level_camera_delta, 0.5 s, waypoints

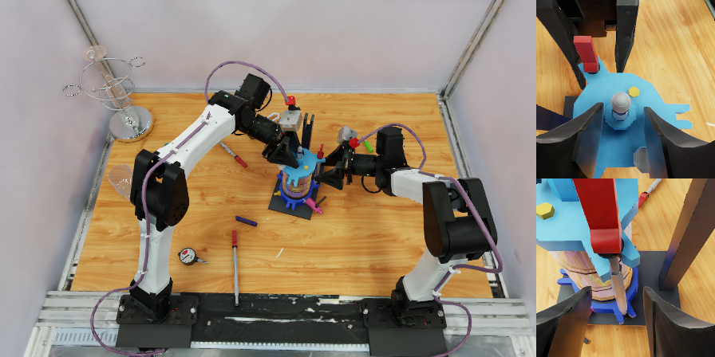R 129 843 516, -95 22 24, 26 4 97, 47. L 61 762 503, 88 38 -29, -30 -4 -95, 33. Camera 962, -2 86 50, 100 2 0

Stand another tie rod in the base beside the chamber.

R547473458493501497501 L440462513514499504499
